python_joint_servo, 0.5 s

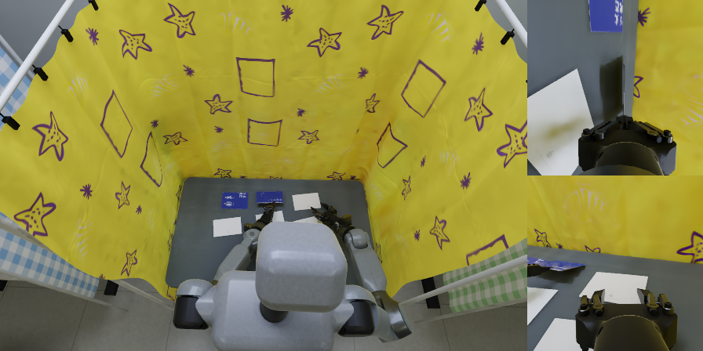R joints -64 55 18 82 32 -13 -24, 563 -226 42, 74 48 -47, 47 -87 -15, 60. L joints 56 -81 1 -78 -109 -10 -11, 576 -6 43, 86 -30 -41, 43 2 90, 1. Camera -106 15 1444, 52 2 -86, 4 -100 -1
right.servo_j([-1.120, 0.954, 0.319, 1.426, 0.558, -0.225, -0.421])
right.gripper.move(0.060)
left.servo_j([0.970, -1.408, 0.025, -1.359, -1.909, -0.182, -0.183])
left.gripper.move(0.001)

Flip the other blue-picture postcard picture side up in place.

right.gripper.move(0.089)
left.servo_j([0.921, -1.365, 0.071, -1.423, -2.014, -0.245, -0.380])
left.gripper.move(0.060)
